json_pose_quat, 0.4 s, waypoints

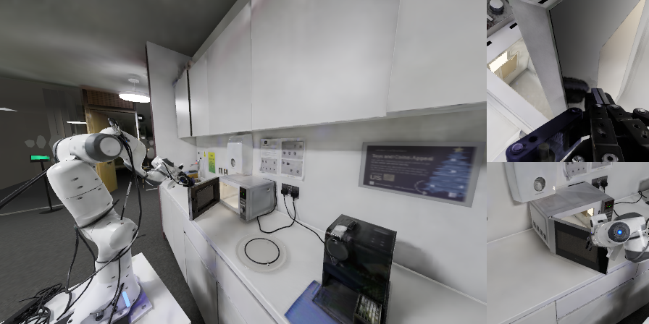R 513 181 224, 66 -36 -66, -14 81 -58, 0. Camera -68 -763 562, 76 63 -14, 64 -77 -1
{"arm": {"position": [0.513, 0.181, 0.224], "rotation": [0.318, -0.172, 0.895, -0.260], "gripper": 0.000}}

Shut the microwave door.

{"arm": {"position": [0.530, 0.110, 0.228], "rotation": [0.314, -0.213, 0.878, -0.292]}}
